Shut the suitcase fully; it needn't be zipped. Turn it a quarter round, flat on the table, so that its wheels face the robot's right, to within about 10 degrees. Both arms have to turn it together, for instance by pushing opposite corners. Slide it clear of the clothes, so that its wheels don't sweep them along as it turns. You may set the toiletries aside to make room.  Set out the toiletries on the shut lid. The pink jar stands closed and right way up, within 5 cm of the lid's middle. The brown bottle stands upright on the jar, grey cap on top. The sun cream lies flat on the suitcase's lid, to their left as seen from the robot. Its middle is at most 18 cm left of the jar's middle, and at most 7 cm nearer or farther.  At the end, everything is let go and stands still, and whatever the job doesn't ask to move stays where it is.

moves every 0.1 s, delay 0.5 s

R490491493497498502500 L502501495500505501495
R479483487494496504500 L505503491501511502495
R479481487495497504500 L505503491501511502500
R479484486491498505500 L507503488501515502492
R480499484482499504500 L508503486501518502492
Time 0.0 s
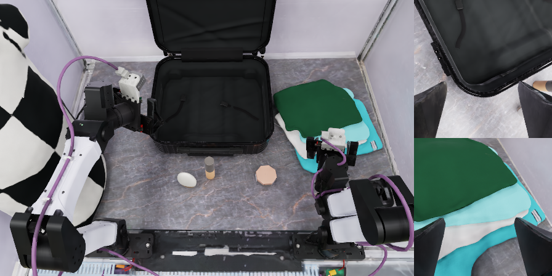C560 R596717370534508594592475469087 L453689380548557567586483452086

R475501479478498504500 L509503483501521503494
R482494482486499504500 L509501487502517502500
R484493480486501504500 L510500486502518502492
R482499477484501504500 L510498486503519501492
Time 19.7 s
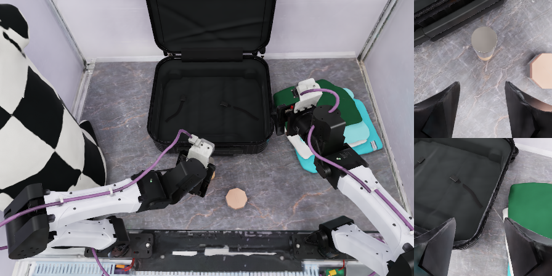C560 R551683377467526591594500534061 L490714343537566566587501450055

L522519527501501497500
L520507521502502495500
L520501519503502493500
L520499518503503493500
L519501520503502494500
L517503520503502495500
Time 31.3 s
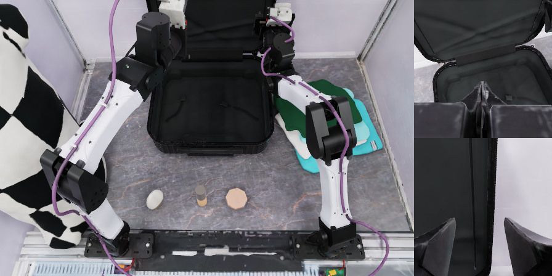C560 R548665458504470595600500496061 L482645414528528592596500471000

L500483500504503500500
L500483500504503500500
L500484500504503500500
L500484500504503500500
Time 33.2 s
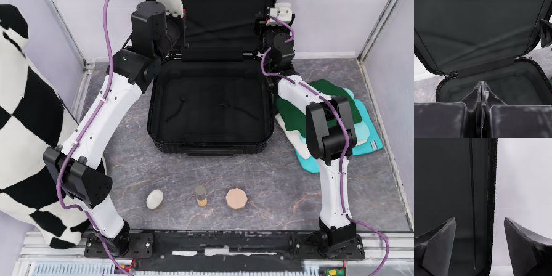C560 R548665458504470595600500496061 L482638417530522593595500470000

R501497510500500500491
R502493521500499500491
R502489530500499500487
R504484533500499500493
R504482530500499500490
R502482528500498500494
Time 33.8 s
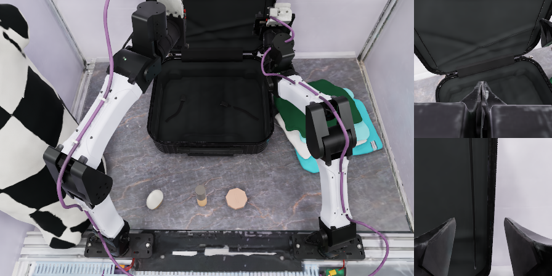C560 R548665458504470595600500496060 L482638417530523593595500470000

R499487518
R498493510
R498497503499497500460
R499492501501497501460
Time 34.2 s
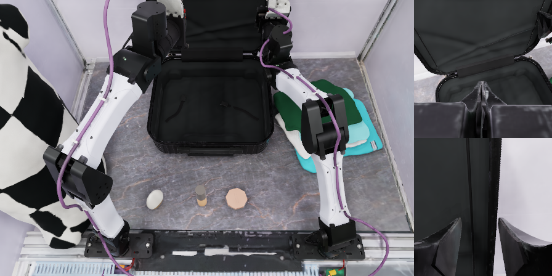C560 R548664467505470595600500495045 L482638417530522593595500470000

R499488500502498501473
R495488499502498500494
R496488499503499499494
R496489498503499499494
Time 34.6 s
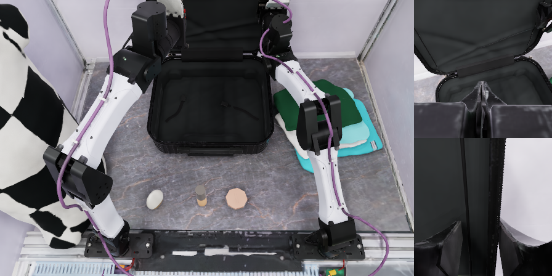C560 R549663472505472596600499494034 L482638417530522593595500470000

R495488488504499499494
R495487477504500499494
R495487467505501499494
R495487460504502498494
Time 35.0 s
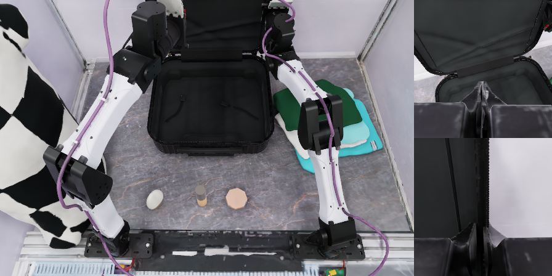C560 R550663473505473596600501495007 L482638417530522593595500470000

R492488457503502498494
R490489456503502499494
R488490456503501499494
R486491456504501499494
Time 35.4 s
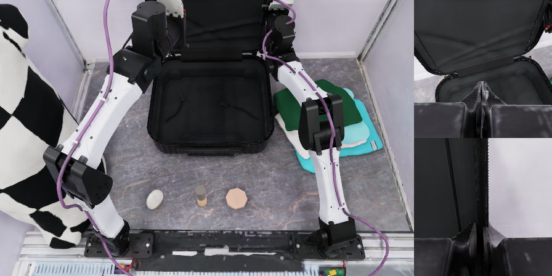C560 R551663470505469595600502496007 L482638417530522593595500470000

R483493455504500500494
R482495455503499500494
R481498455503499500494
R481501456
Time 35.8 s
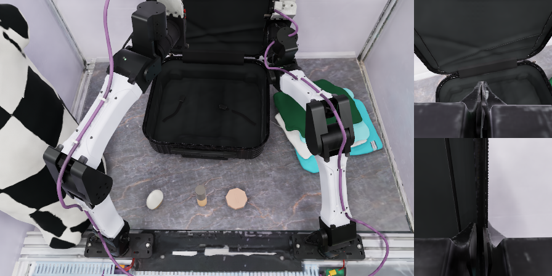C560 R553662460509467594600501491007 L482638417530522593595500470000

R482500466
R482502469501498500494
R482503472
R482504470
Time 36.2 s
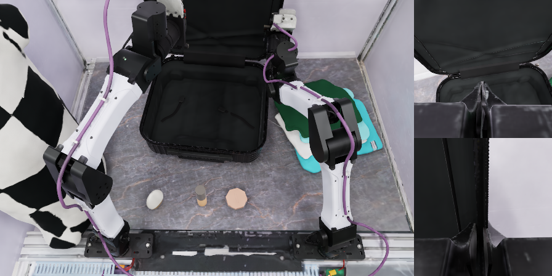C560 R552662450512463592599500488007 L482638417530522593595500470000

R483503475500497500494
R483503478
R484503480
R484503480499497500494
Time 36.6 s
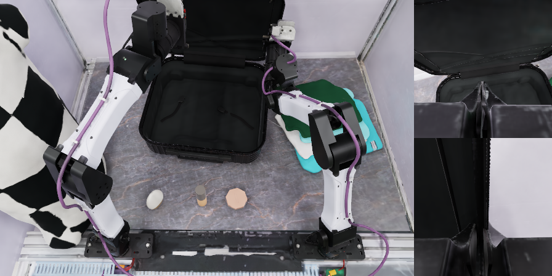C560 R551662442513461591599500486007 L482638417530522593595500470000

R484504480499497500494
R484504481499497500494
R484504481499497499494
R484503482499497499494
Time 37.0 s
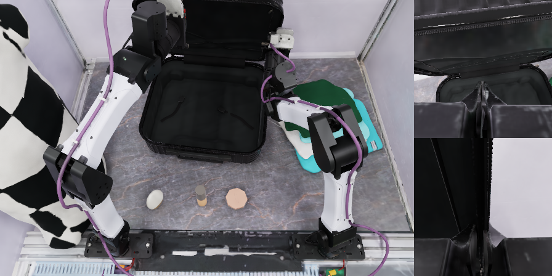C560 R551663437514459590599501485007 L482638417530522593595500470000

R484502485498496499494
R485501488498496500494
R485501489498496500494
R485501490498496500494
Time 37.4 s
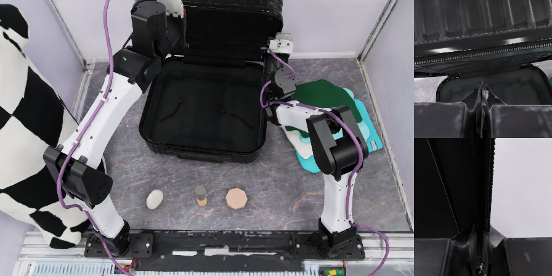C560 R550664435515458590599501484007 L482638417530522593595500470000

R485500490498496499494
R486500491498496499494
R486500493498496499494
R486500493498496499494
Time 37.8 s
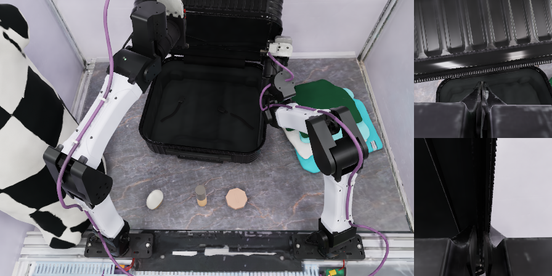C560 R550664433515457589599501484007 L482638417530522593595500470000

R486500493498496499494
R487499494499496499494
R487499496499495499494
R487499496499495499494
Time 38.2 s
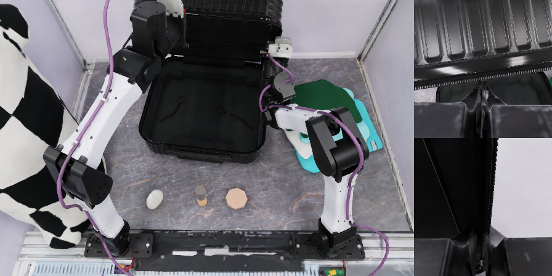C560 R550665432516458589599501483007 L482638417530522593595500470000

R487499496499495499494
R494499500499495499540 L502500497501501500500
R501499503499495499540 L505500493
R502505490500495500540 L504500494
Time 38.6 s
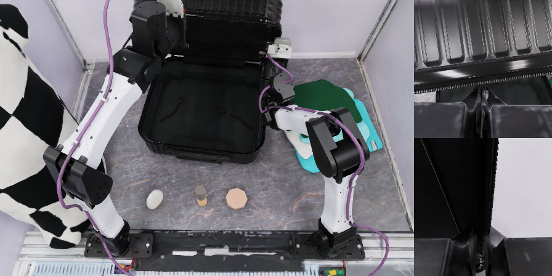C560 R550665431516458590599501483007 L482638417530522593595500470000

R512508476501498501517 L502500495
R514505473502500502513 L501500495
R524493470503497508507 L499500496
R531483469503495513500 L499500496
R532481474504495513500 L499500496
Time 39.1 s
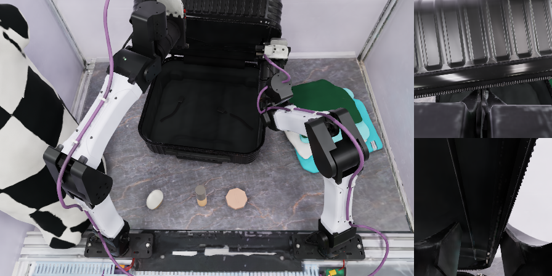C560 R546666431511460591599498487045 L482638417530522593595500469000

R539480482500492516500 L498497497
R543487491496490517500 L498495497
R547500492490486518500 L497504487
R546501492488485519500 L496515476501501500500
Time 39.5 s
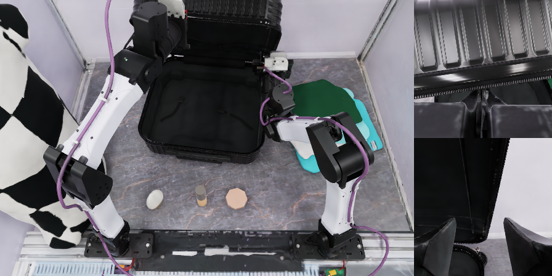C560 R547676424508468594599495490060 L483638417530523593595500469000

R530503494490486515500 L496517477
R520507494489486514500 L496516475
R516512494488485514500 L497516477
R518512494489486513500 L497524477
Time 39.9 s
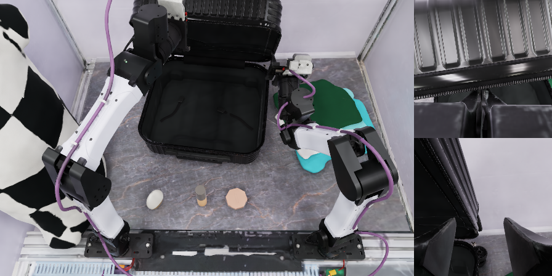C560 R560671417505471596600509498060 L482639415530522593595500469000

R520508493489488514496 L497527475
R515505491490488515500 L497526477
R508504491491488514500 L497525479
R504502492492488514494 L497528480
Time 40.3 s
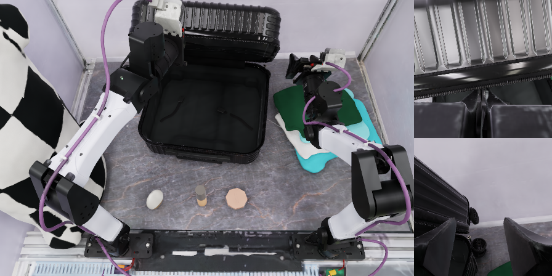C560 R567670416498480598598521507060 L481644407531523592595501468000

R503500492492488514494 L497528481
R502498493493489514500 L497527483
R502494493493489514494 L497529484
R502490494494490514495 L497530486502499497500
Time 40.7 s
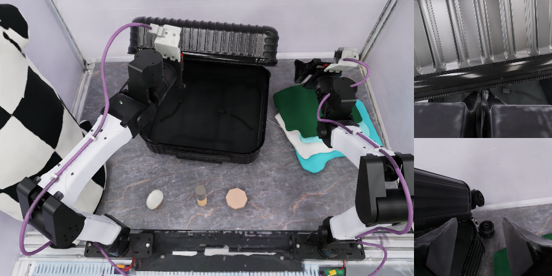C560 R571675414488492599593534514057 L480654397532524592594502467000

R502487495496491513500 L498528488502499497500
R502485496496491514495 L497531488502498498500
R502485496496490514495 L498531490502498498500
R503485497496491513500 L498529491502498497500
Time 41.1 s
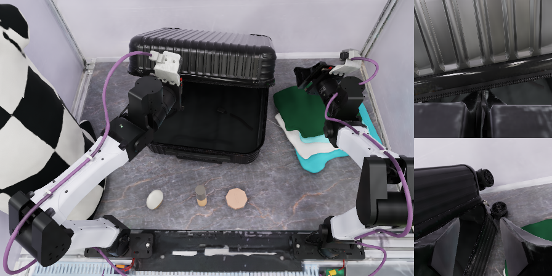C560 R570681411475503597585548520050 L478665387532524591594502466000

R503488497495490513495 L498531493502498497500
R503492497494490514495 L498530494503498496500
R504495498494491513500 L499526496504498496500
R504499499492490514500 L499528497504498496500
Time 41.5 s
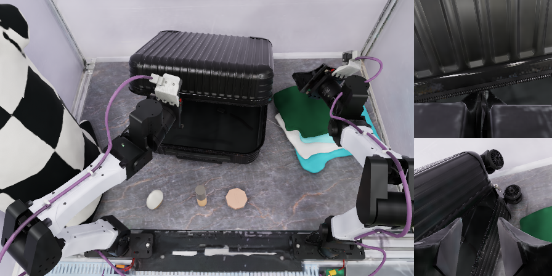C560 R568683408466509594578559522043 L477676381533525591594502465000

R502501498490488515500 L499526499505498496500
R504497500493491512500 L500513503505497495500
R504498499492490513495 L501513505505497495500
R503499497491488514495 L502511507506497494500
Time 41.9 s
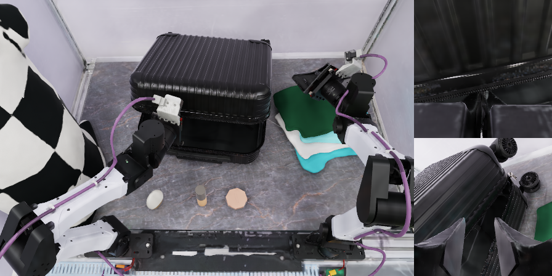C560 R566683406455511589568569525037 L476689376534526590593503464000

R503500497489486516495 L500512502507497494500
R503503496488485518500 L498513497506497494500
R501503494487485518500 L495500491506497494500
R501502492487485518500 L492498485504497496500
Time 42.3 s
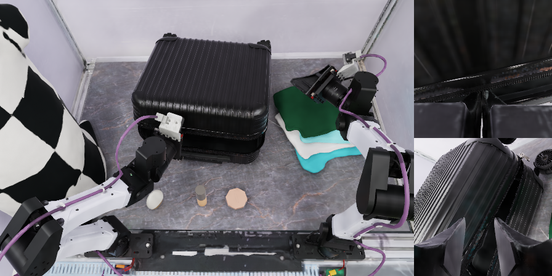C560 R564686403444515582556580524036 L475702372534529589593504463000

R501499493489484518500 L487498478501496498500
R502498493489484518500 L483498475499494500500
R503498494490484518500 L475493487497486501500
R503499494490485518500 L467501495491480504500
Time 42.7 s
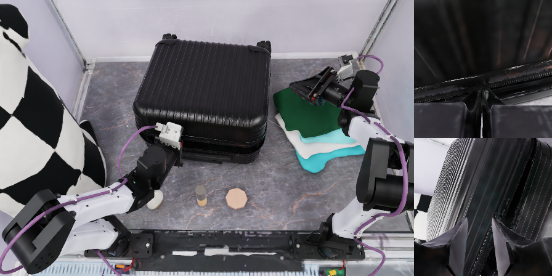C560 R561689401430516570538591517031 L474708369534524591593502464000

R499504496492486516495 L466514502486479508500
R495507498495489513495 L472513505486481509500
R493510499497491510500 L479507505489485507500
R495506499500494507500 L484507504491489506500
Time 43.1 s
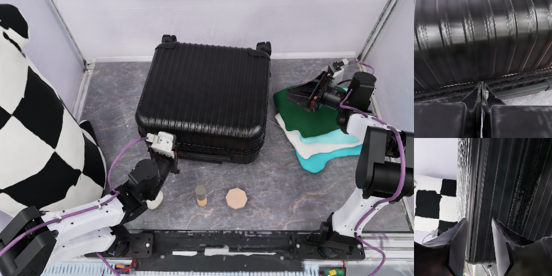C560 R558692397419514557522597507031 L472702363535515593594498465000

R496505499502496504494 L489507502493492506500
R499507501502499502494 L492507502494495505500
R499509502502500501495 L495506502495496504500
R500512502 L497504503496497504500
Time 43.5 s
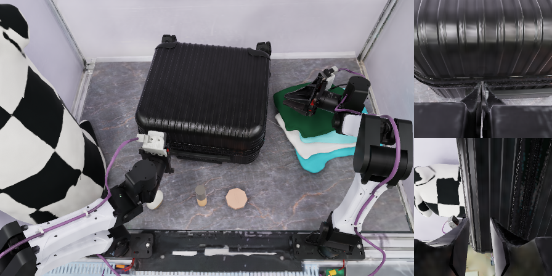C560 R555697396411506544504600495027 L464700362518521596598497482000

R500513503 L498503503496498504500
R502513503 L498502503497498503500
R502513504501503500500 L498504501497499503500
R503513505501504500500 L498505500
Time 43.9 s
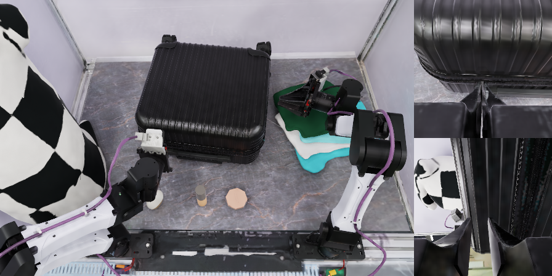C560 R552697396409503540502600496021 L462702362513524596599499487000

R504511506501504500500 L499503500
R506509506500505500500
R508507506500505500500
R509506506500505500500 L501498500
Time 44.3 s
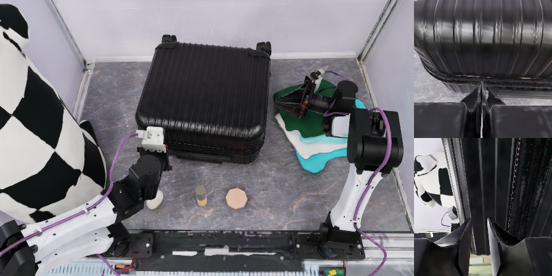C560 R549699395408503538501600497021 L462701363511525596599500488000

R509506506500504500500 L501498500
R509506506500504500500 L501498500
R508506505500504500500 L501498500
R507505504500503500500 L501498500
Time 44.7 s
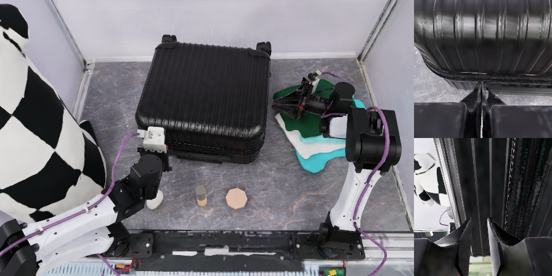C560 R548701395407503537501600497020 L461703363510528596599502489000

R506502503
R504500502
hold
hold
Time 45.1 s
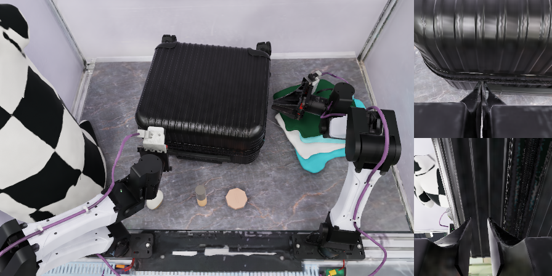C560 R548702395408503538501600496020 L461703363510528596599502489000

hold
hold
R492499500 L501499498
R484499501 L502499495
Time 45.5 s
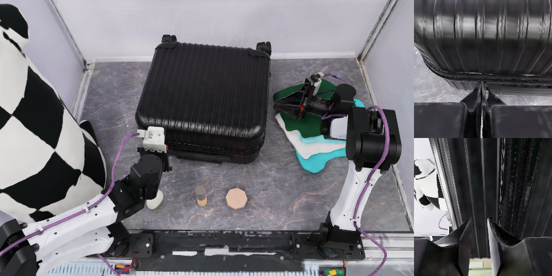C560 R550703396409503541501600496020 L461703363510528596599502489000

R478499501 L502500493
R473499501 L502501491
R469499495500498500500 L492502494
R468500490500496500500 L482503497
R463499488500496500500 L470505501
R453499485500496500500 L464510502496500502500
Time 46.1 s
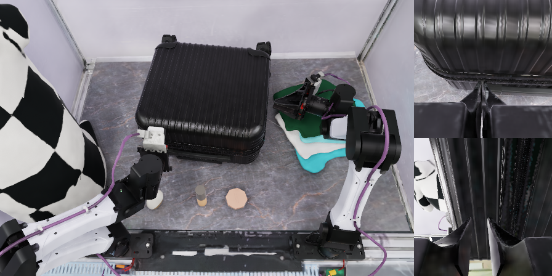C560 R549703397409503541502600497020 L462702363510527596599502489000

R446499482500496500500 L462518501494503505500
R443498480500496500500 L464526499492506507500
R447494481502496500500 L467531498490509508500
R451490483503497500500 L471533498489511508500
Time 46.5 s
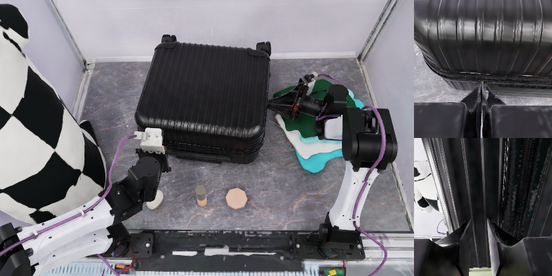C560 R544703396409503541501600497020 L460699362509524597600498491000

R457488485504498500500 L479530498490512507500
R462486486504499500500 L487529497491513505500
R471486489504499500500 L501526496492514504500
R480485492505499500500 L508524495493513503500
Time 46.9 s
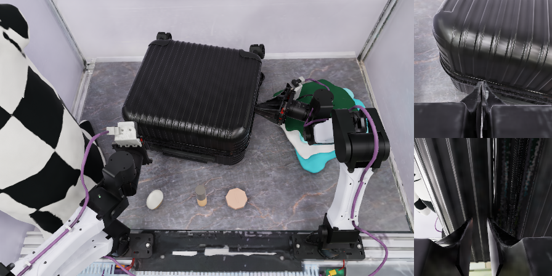C560 R533705393409504540501600494019 L445694365502520598600494499000

R501485495505500500516 L513523494494511503500
R519486497505502500516 L512522494494509502500
R518486496505501500512 L509522494494507502500
R522485510505504500522 L507522494494506502500
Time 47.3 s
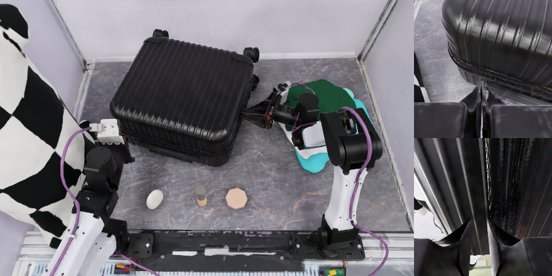C560 R523706390408505539502600493019 L433696366500524597600498500000

R522481522506505500521 L505519495495504502500
R520480529507505500515 L504513496497503501500
R519480539506507500518 L501505498
R516485545505508500517 L500500500
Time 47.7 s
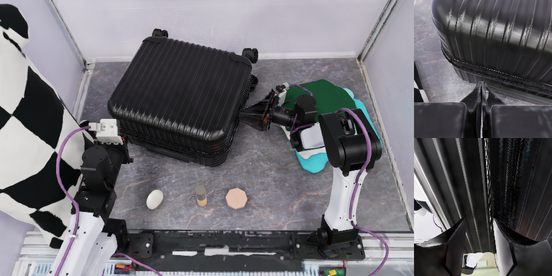C560 R523707389409505540502600492035 L433697366506525597600499495000

R513493546501508499513 L500498501
R511497549499509499512 L500497501
R511495551499510499511 L499497501
R511493552500511499509 L498498501
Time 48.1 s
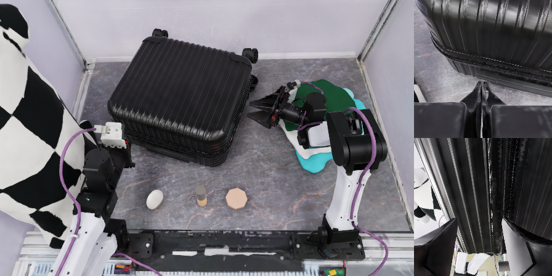C560 R530704395412504547501600494058 L435702365509530595600500490000

R509494551500511499500 L498498501
R507495548500511499500 L499498501
R505495543500510499500 L499498501
R504495537500509499500 L500498501
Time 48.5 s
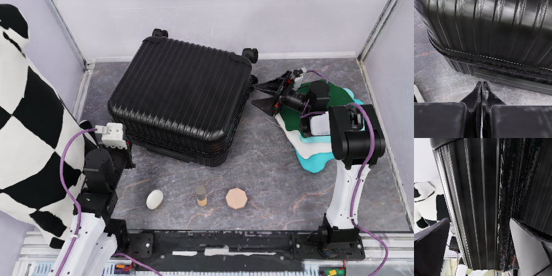C560 R534702408415503553501600496079 L435703365511530595599500489000

R502494527500506499500 L500498501
R501494523500505499500 L500498501
R500493519501504499500 L498498501
R499493519501503499500 L499499501
